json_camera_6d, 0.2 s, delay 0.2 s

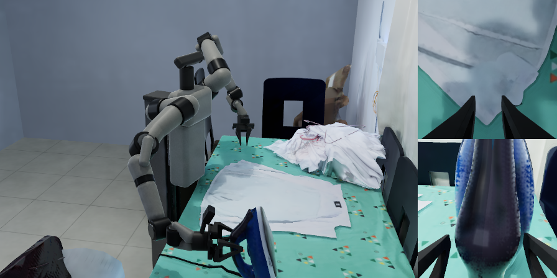R 87 304 1348, 100 3 0, -1 32 -95, 73. L 166 20 2178, 1 97 -23, -100 1 -1, 26. Base. Camera 880, 0 -94 -34
{"right": {"position": [0.087, 0.304, 1.348], "rotation": [0.029, -0.946, -0.323, -0.008, 0.323, -0.946], "gripper": 0.073}, "left": {"position": [0.166, 0.020, 2.178], "rotation": [0.011, -0.230, -0.973, -1.000, 0.005, -0.012], "gripper": 0.026}, "base": [0.000, 0.000, 0.000]}

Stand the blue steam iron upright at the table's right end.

{"right": {"position": [0.055, 0.294, 1.343], "rotation": [0.010, -0.949, -0.315, -0.014, 0.314, -0.949], "gripper": 0.075}, "left": {"position": [0.166, 0.020, 2.178], "rotation": [0.011, -0.229, -0.973, -1.000, 0.004, -0.013], "gripper": 0.027}, "base": [0.000, 0.000, 0.001]}
